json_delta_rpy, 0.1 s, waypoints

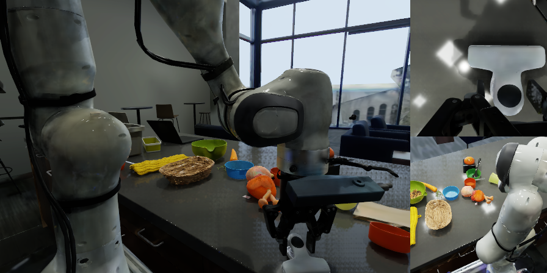R 274 -303 25, 0 0 -100, -71 70 0, 54. Camera -131 -426 335, 73 65 -19, 66 -75 -3

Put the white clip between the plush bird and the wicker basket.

{"arm": {"position": {"x": 0.8, "y": 0.6, "z": -7.2}, "rotation": {"roll": 0.1, "pitch": -0.4, "yaw": 0.0}, "grip": 0.61}}
